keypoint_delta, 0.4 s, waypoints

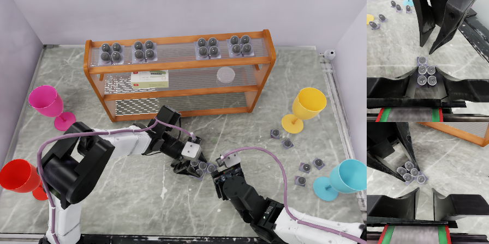R 111 820 224, -33 53 78, 91 -5 41, 35. L 49 824 250, 85 35 -39, -41 -2 -91, 50. Camera 852, -1 90 44, 100 1 0

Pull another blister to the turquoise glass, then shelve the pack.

R482510520483480498472486500 L500500500502500504498500495
